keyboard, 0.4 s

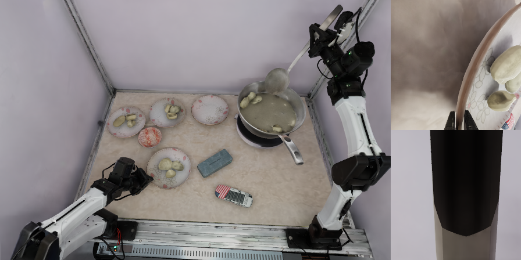R 393 433 686, -37 -28 89, 91 6 40, 9. L -209 917 338, 49 78 39, 62 -63 47, 6. Camera 965, -1 84 54, 100 1 0

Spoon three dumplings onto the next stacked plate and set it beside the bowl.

R> x9 L> f11 s3 k1 x6
